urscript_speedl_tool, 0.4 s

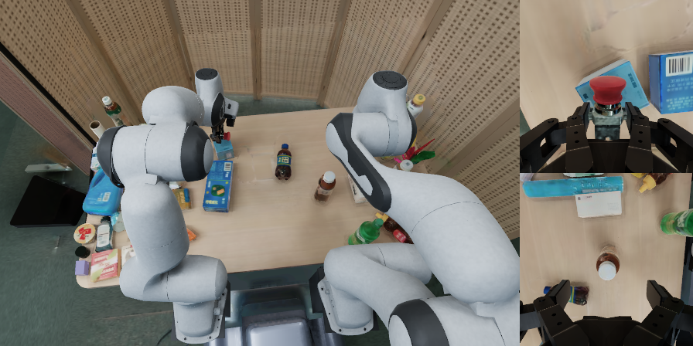R 264 784 471, 0 100 3, 5 3 -100, 85. L -177 992 701, -1 100 -1, -16 -1 -99, 40. Camera 1105, -1 88 47, 100 1 0

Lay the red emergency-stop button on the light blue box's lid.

speedl(in_tool([0.000, 0.000, 0.000, 0.00, 0.00, 0.00]), a=5) # right
rq_move(0) # right
speedl(in_tool([0.000, 0.002, 0.001, 0.00, 0.00, 0.00]), a=5) # left
rq_move(255) # left
